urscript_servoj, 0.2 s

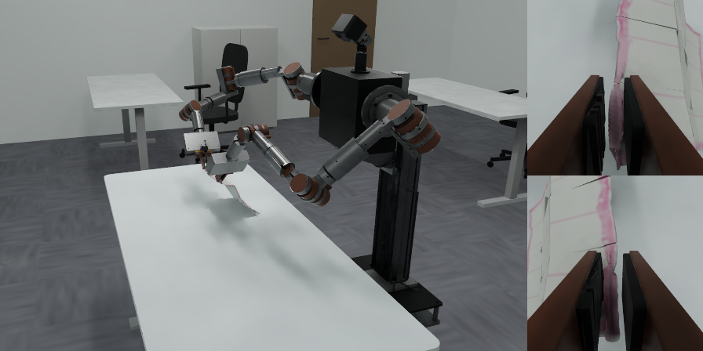R joints -32 29 25 -87 113 61 -64, 485 -296 173, 3 67 -74, 100 -2 1, 9. L joints -135 -100 150 -80 -35 67 2, 471 -125 178, 15 -64 -76, -98 -17 -5, 10. Camera 946 1677 863, -32 -88 -34, -94 34 0
servoj([-0.5633, 0.5141, 0.4371, -1.5262, 1.9797, 1.0660, -1.1233]) # right
rq_move(222) # right
servoj([-2.3620, -1.7381, 2.6120, -1.4001, -0.6095, 1.1744, 0.0348]) # left
rq_move(221) # left

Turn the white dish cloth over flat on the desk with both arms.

servoj([-0.5684, 0.5396, 0.4396, -1.4877, 1.9643, 1.0655, -1.1668]) # right
rq_move(255) # right
servoj([-2.3492, -1.7484, 2.6036, -1.3728, -0.5766, 1.1611, 0.0681]) # left
rq_move(255) # left
